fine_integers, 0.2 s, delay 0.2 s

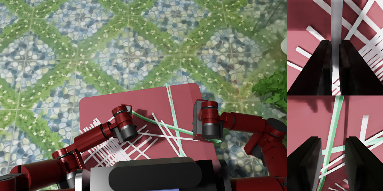R 301 -222 134, 0 -1 -100, -99 16 -1, 22. L 319 94 81, 0 0 -100, -97 25 0, 6. Camera 13 19 1246, 38 -2 -93, -6 -100 -1
30068,-22174,13437,20388,-23878,129,2220,31942,9443,8108,-19174,24856,29,572

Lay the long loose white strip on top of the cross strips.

30092,-22225,13439,20400,-23876,133,2152,32609,10757,7387,-18582,25400,109,0
